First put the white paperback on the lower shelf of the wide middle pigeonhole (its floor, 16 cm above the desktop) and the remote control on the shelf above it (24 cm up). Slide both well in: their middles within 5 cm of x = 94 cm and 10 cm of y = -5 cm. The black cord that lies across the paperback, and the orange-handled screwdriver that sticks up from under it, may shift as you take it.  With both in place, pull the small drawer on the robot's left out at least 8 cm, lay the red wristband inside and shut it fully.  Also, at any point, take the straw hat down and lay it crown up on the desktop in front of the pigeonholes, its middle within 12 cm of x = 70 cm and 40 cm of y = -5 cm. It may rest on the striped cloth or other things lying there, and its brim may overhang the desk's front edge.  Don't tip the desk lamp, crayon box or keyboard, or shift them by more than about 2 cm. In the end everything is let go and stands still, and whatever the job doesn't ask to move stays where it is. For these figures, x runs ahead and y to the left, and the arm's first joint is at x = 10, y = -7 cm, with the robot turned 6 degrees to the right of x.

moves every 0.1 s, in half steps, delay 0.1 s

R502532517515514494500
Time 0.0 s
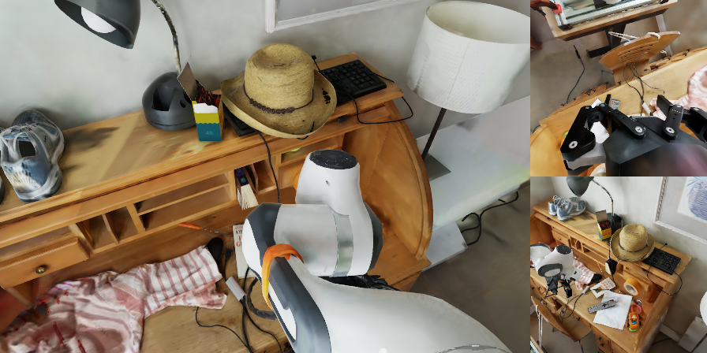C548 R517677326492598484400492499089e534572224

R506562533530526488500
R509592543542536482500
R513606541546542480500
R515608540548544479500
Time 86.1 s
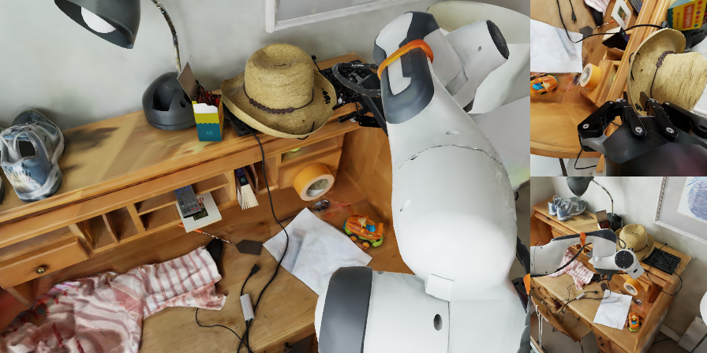C548 R544632420448573543442432545031e538588278

hold
hold
hold
hold
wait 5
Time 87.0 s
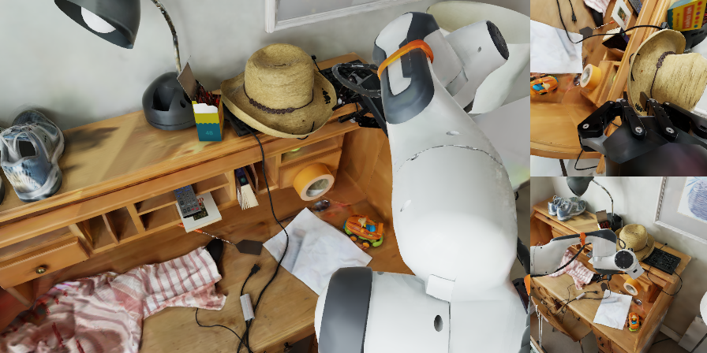C548 R543632420447573543442432545031e538587278

hold
hold
R502500504
R502500504
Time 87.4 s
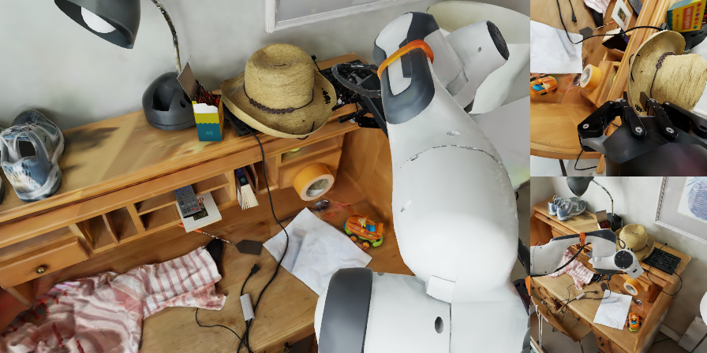C548 R543632419447573543442432545031e538587277

hold
hold
R490520510
R476540520499502498500
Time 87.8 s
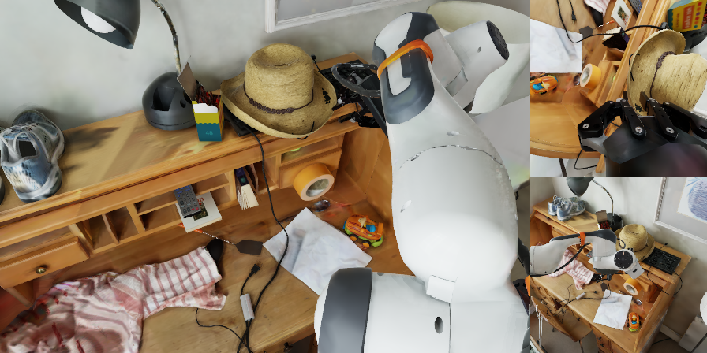C548 R543632420448573543442432544031e538587277

R470548525
R468550529
R473546530
R478542530
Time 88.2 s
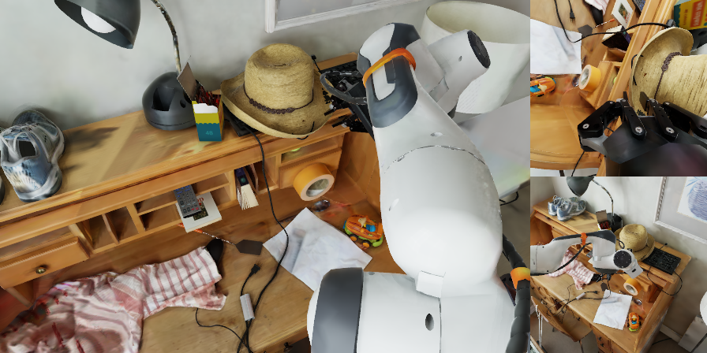C548 R539638422449574544441433545031e536588278

R488528525
R494516519
R499506514
R499502512
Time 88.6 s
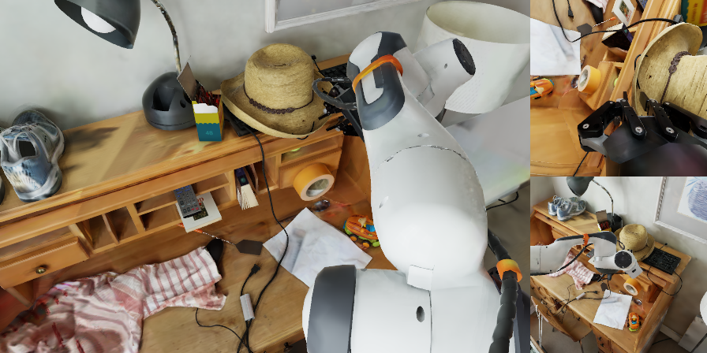C548 R537642424449574543441433546031e536589280

R499502512
R499502512
R501502511
R503500510
R504498507
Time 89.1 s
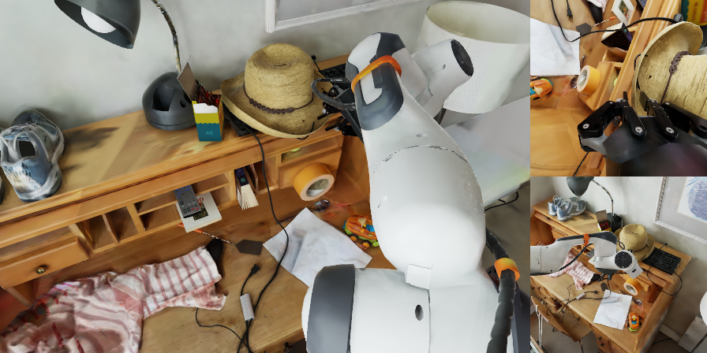C548 R536642424449574544441433545031e536589280

R505498504
hold
hold
hold
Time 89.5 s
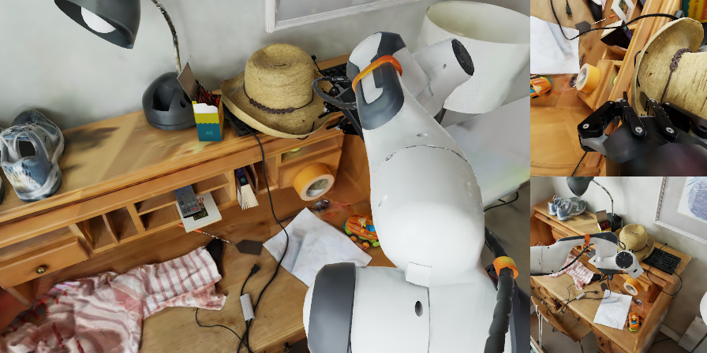C548 R537642425449574544442433545031e536590281

R496500497
R498500496
R498500496
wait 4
R498500496500500500469
R498500496500500500469
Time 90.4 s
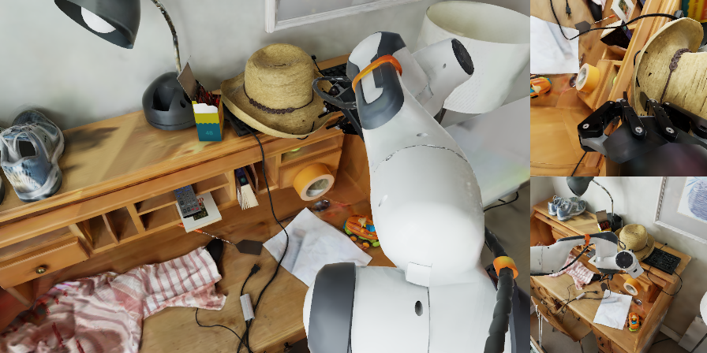C548 R537642425449574544441433545029e536590281

R498500496500500500473
R498500496500500500483
R501500497500500500493
R501500497500500500495
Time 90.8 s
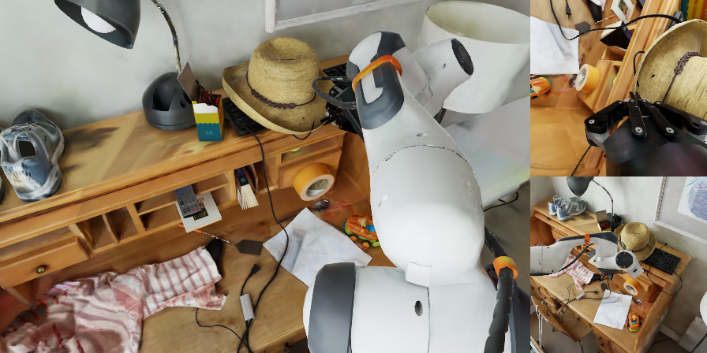C548 R537642425449574544442432545005e536590281

R501500497500500500495
R501500497500500500495
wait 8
R505478493
R509456488
R513438482
R514426479
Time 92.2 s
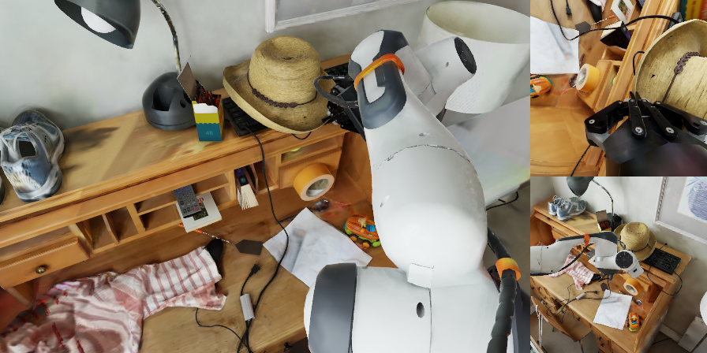C548 R537640424448573544442432545005e536589280

R520428462
R524438448
R535458413495504498495
R543478381495504498495
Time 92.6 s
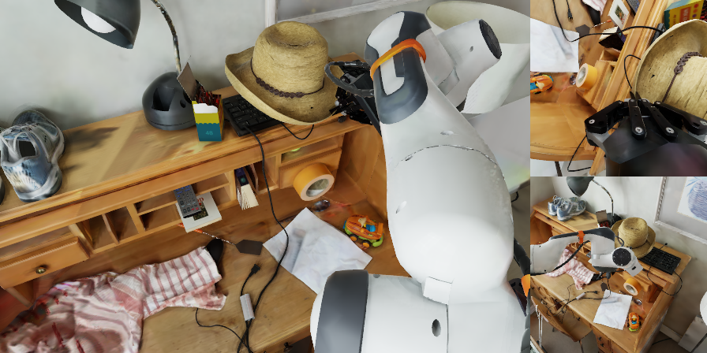C548 R541629420448573545441431543005e537586275

R539492354492502498495
R534498336494500497495
R523502328493500495495
R516504325492500493495
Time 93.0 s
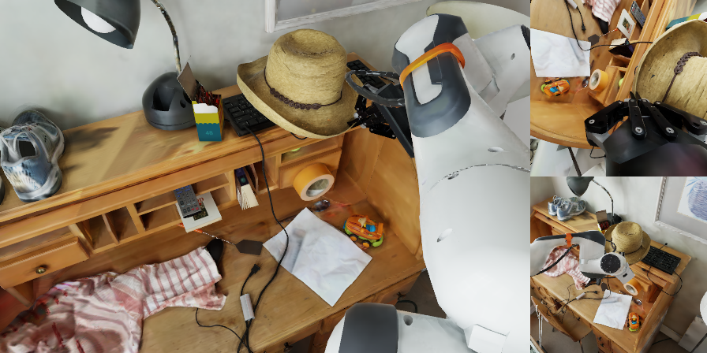C548 R548627402449574543441433546005e537578261

R512504325492500493495
R513504327493500492495
R516504328493500492495
R517506329493500492495
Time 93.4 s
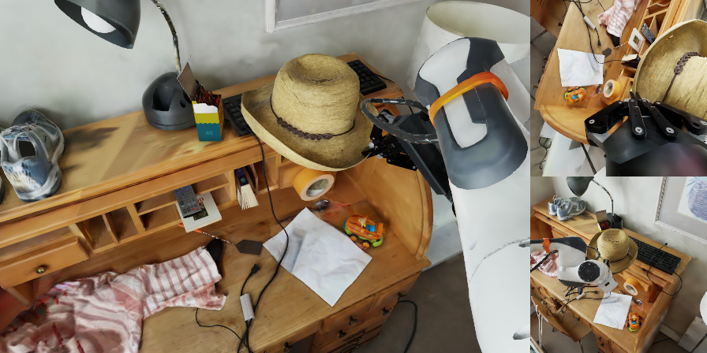C548 R552627378451578540439437549005e537573241

R514514342494500494495
R511522353496502493495
R506542376496502493495
R499558394496502493495
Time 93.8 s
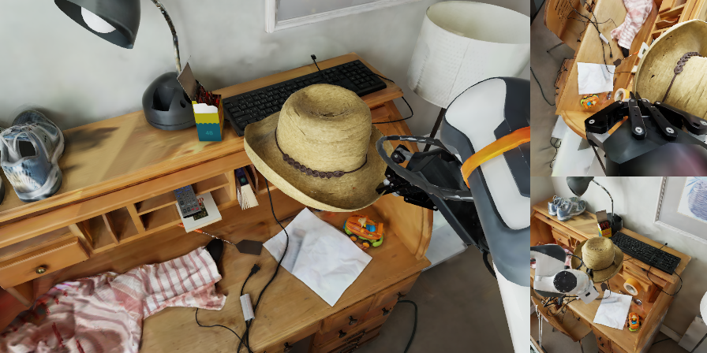C548 R554630356453580537438440550005e535572223

R493582420499502494495
R490600444501502493495
R485622467502504492495
R482634483502504492495
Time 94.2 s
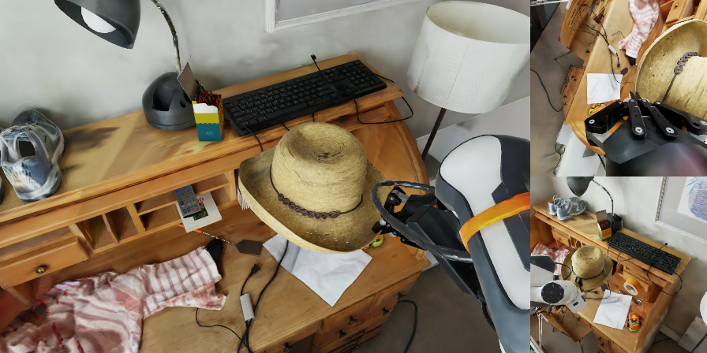C548 R551642343452581534437442551005e534573212

R478640494505504493495
R471638502506504494495
R471636505507504496495
R473638508506504494495
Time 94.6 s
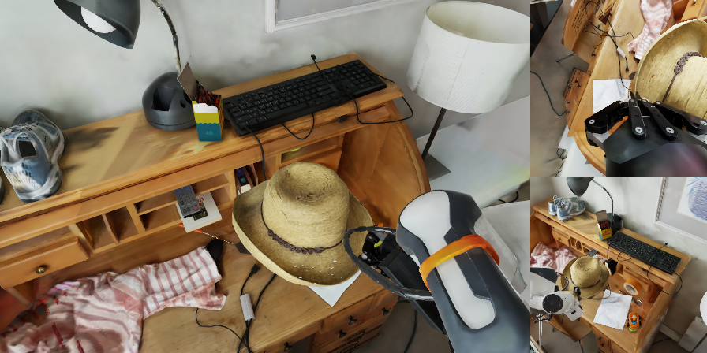C548 R546665339453582533437443552005e534574211

R476640511504504495495
R479642511504504495495
R482642512504504495495
R484644513503502494495
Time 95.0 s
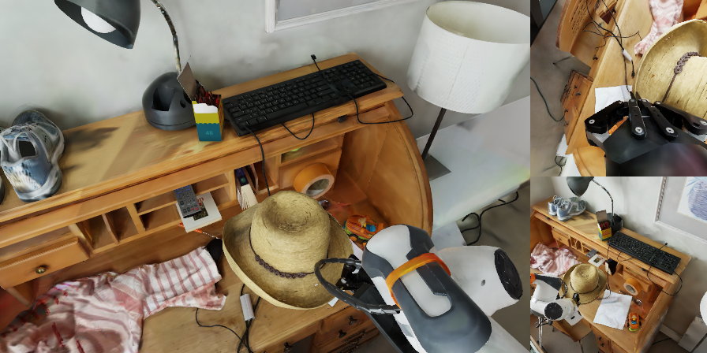C548 R539686337453581535437441551005e536573219

R484648513501502493495
R487650514500502491495
R490654515499502489495
R491658516499500489495
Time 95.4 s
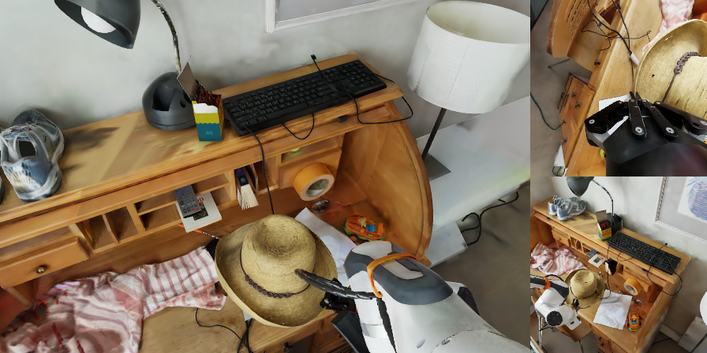C548 R532707335451579536439439551005e537572235

R505614522500500487495
R517570532500500487495
R522530536501500490495
R521506539502500492495
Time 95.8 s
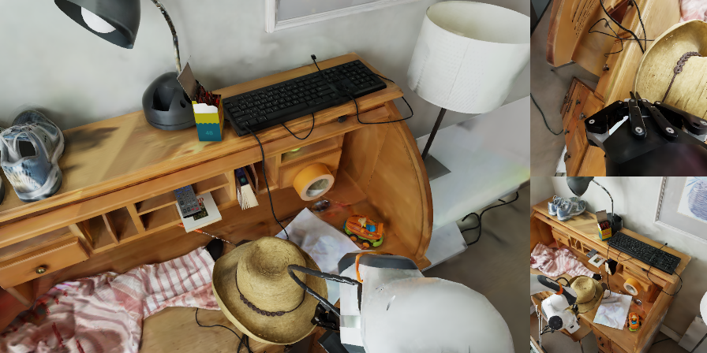C548 R530724333453581535438442552005e533575252

R516496534503500494495
R514496531503500494495
R514500522
R511504512
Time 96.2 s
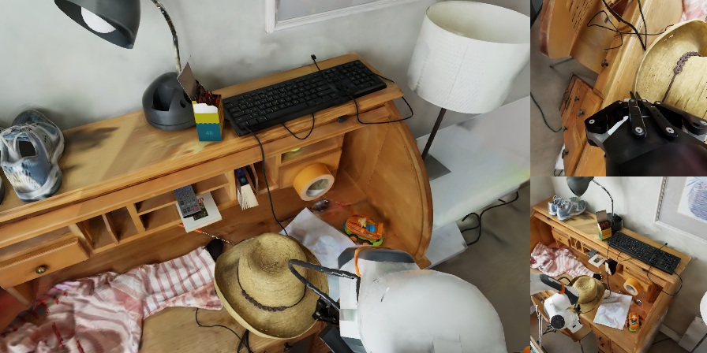C548 R531723336454581536437442551005e532575255

R507506505
R503506501
hold
hold
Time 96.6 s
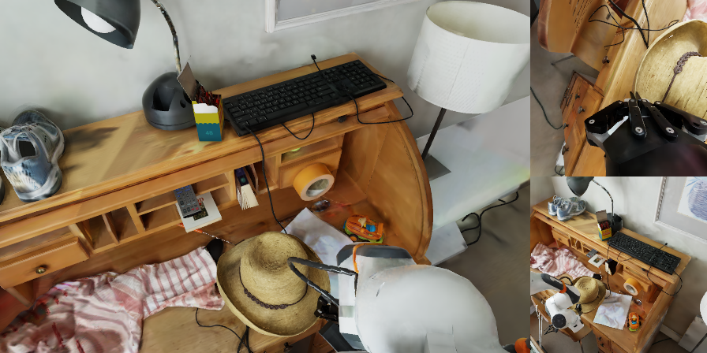C548 R532724337456582536436443551005e532576256

hold
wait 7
R497526504
R496554509
R492580511
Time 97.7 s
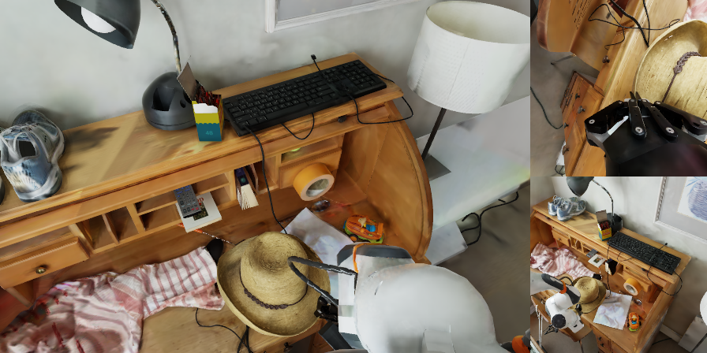C548 R532725338456582537436443551005e531576258

R490596515
R488598516
R490592515
R491578512
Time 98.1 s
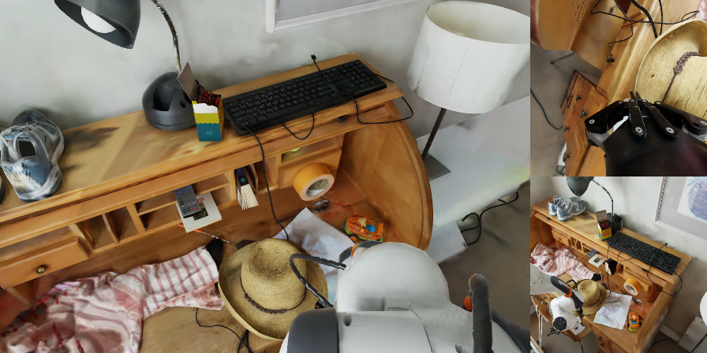C548 R532735338457582537436444552005e528581268

R492564511
R493542508
R492526507501500506495
R491512505501500506495
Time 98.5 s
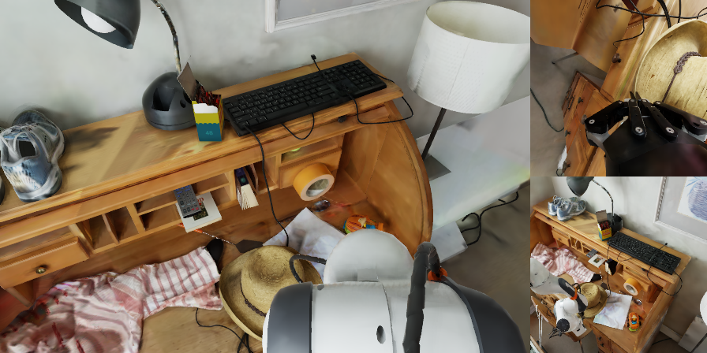C548 R532744339458583536435445552005e526586277

R491506505501500506495
R492504502501498506495
R492504502501498506495
R493506499
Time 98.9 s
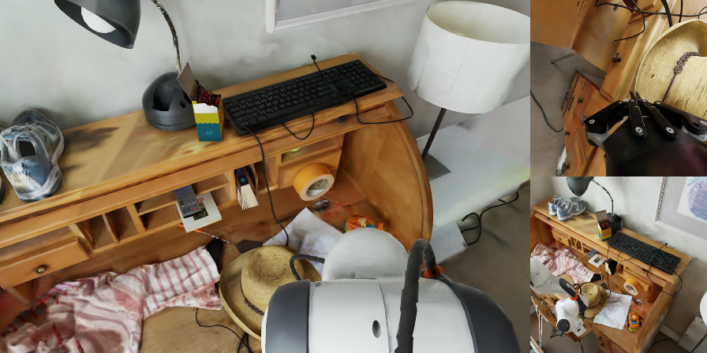C548 R531744340457583536435444552005e526587278

R497506499
R500504500
hold
hold
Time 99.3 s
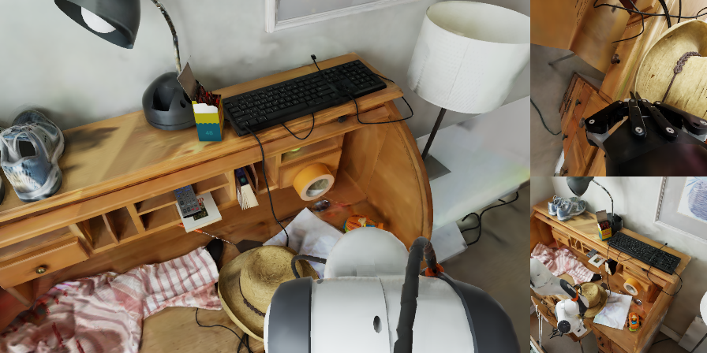C548 R531745340456582536436443551005e526588279

hold
R499498498498500501523
R499498498498500501523
R501498497498500501521
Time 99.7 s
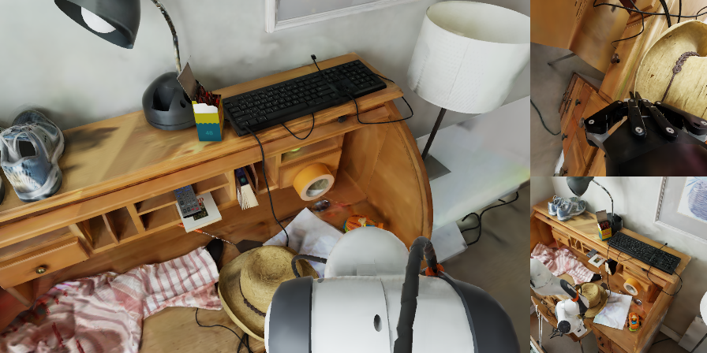C548 R531745340456582536436443551012e526588279

R501500497498500501512
hold
hold
hold
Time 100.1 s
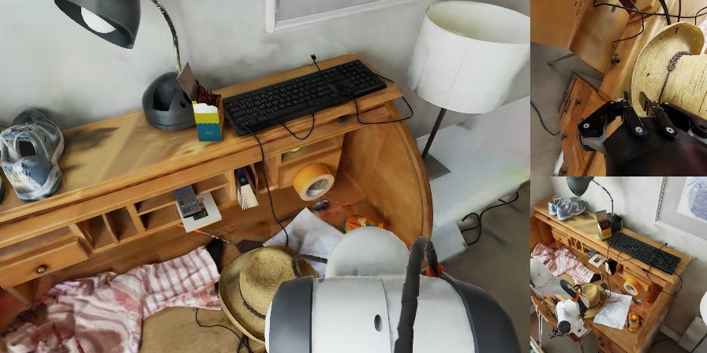C548 R531745340455582536436442551029e526588279

hold
hold
hold
hold
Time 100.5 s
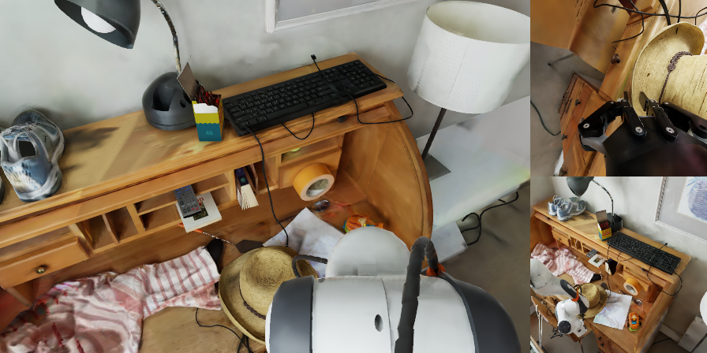C548 R531745340455582536436443551029e526588279

hold
R509482491
R520464482
R529444478
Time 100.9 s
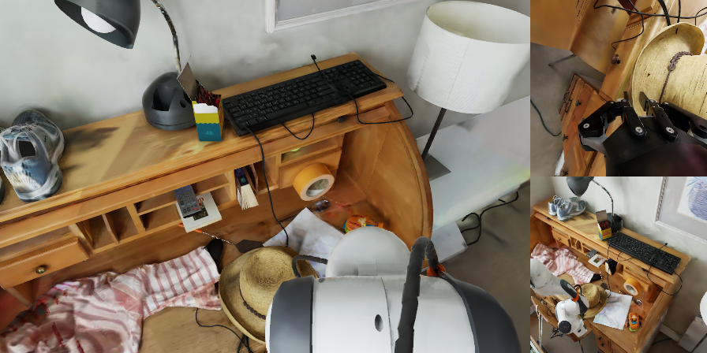C548 R531745340455582535436443552029e527587278

R531428474
R534404475504502500513
R536386478504502500513
R540368485504504498528
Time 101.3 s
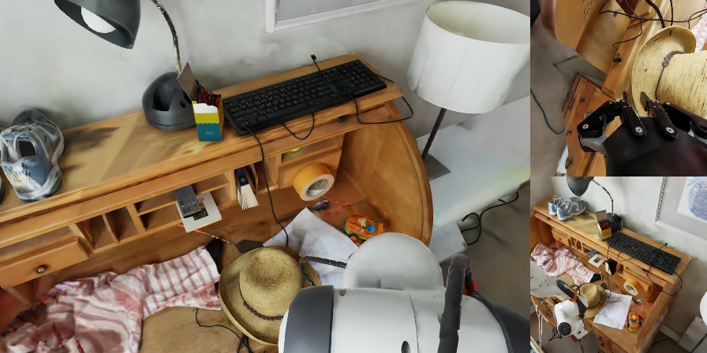C548 R537738338454582534436443552037e530583271

R543356491504504498519
R527390492505504497519
R513426491506504499510
R500466487505504497500
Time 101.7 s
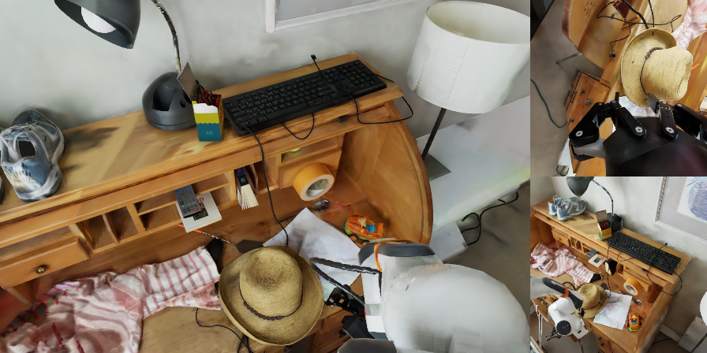C548 R543721338454582534436443551060e535576255

R499490485
R500498487
R501498493
R498496496
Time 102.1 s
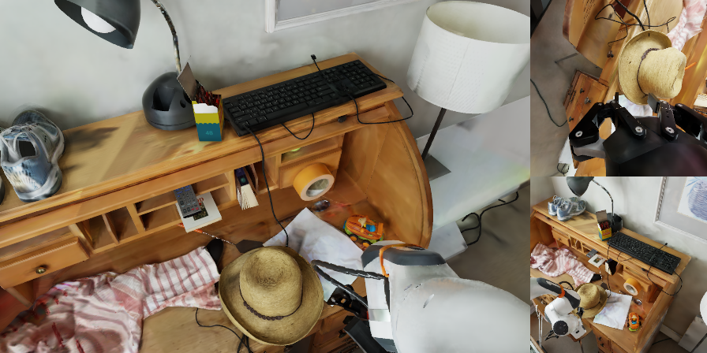C548 R543719336454582535437442552061e536574251

R496494500
R496494500
R496496500
hold
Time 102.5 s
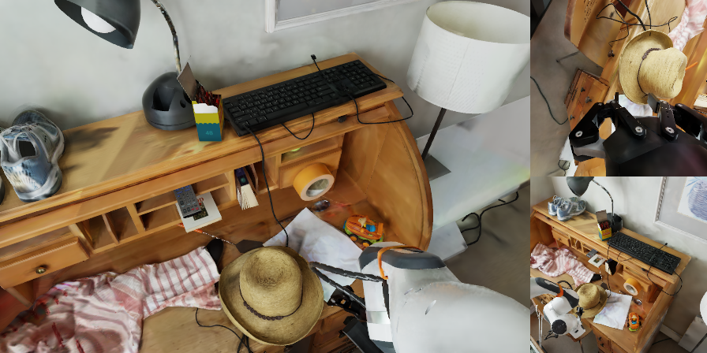C548 R543718336456582536436443551061e536574249

hold
hold
hold
hold
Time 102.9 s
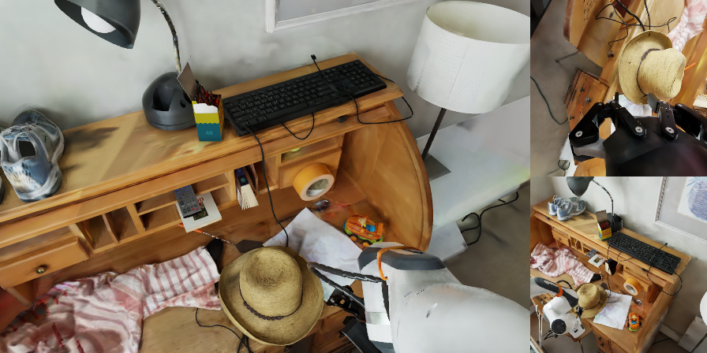C548 R542718336456582536436443551061e536574248

hold
hold
hold
hold
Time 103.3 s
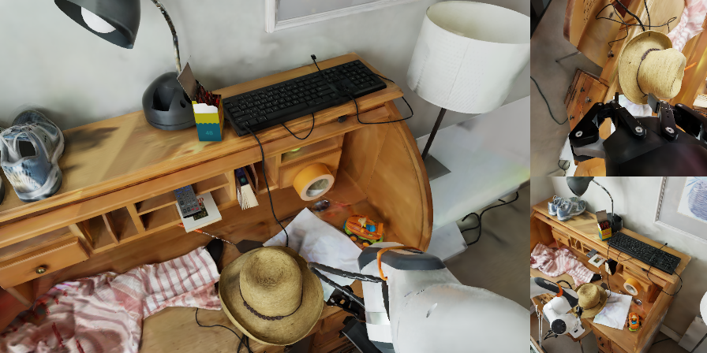C548 R542718336456582536436443551061e536574248

hold
hold
hold
hold
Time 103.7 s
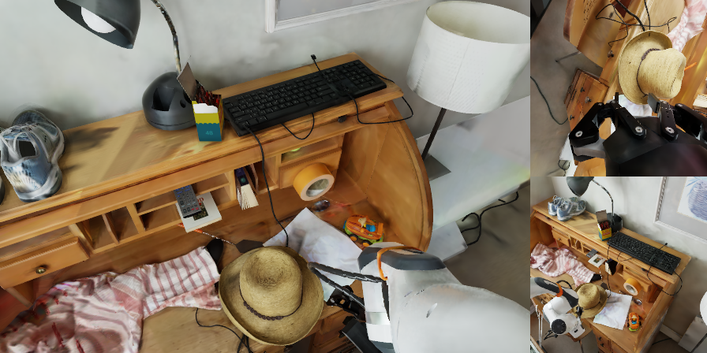C548 R542718336456582536436443551061e536574248

hold
hold
hold
hold
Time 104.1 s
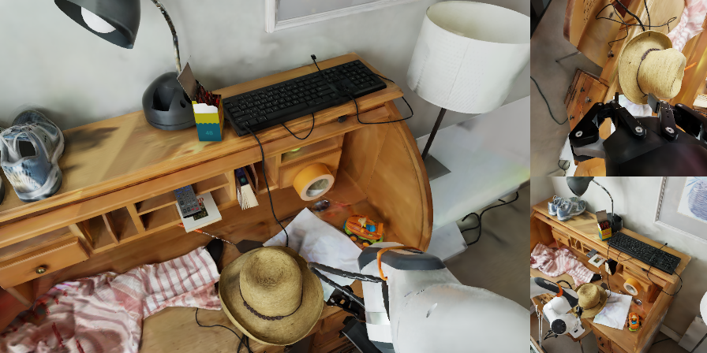C548 R542718336456582536436443551061e536574248

done
